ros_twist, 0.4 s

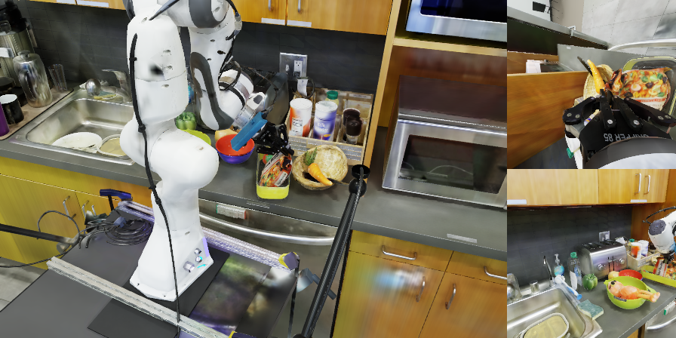R 415 -142 139, 20 -74 -64, -21 60 -77, 7. Camera -635 -503 897, 73 34 -60, 42 -91 0

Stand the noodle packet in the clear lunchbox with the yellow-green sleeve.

twist: {linear: {x: 0.001, y: 0.000, z: 0.001}, angular: {x: -0.02, y: 0.00, z: 0.00}}
gripper: {position: 0.000}
